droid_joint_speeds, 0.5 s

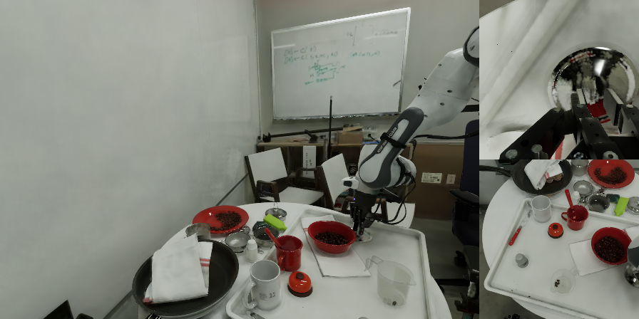R joints -50 44 13 -117 -5 161 -72, 483 -323 26, 11 8 -99, -61 80 0, 23. Camera 397 580 546, 55 -80 -25, -83 -55 -6

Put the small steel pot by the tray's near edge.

[-0.02, -0.16, 0.03, -0.08, 0.04, -0.08, 0.04, 0.48]
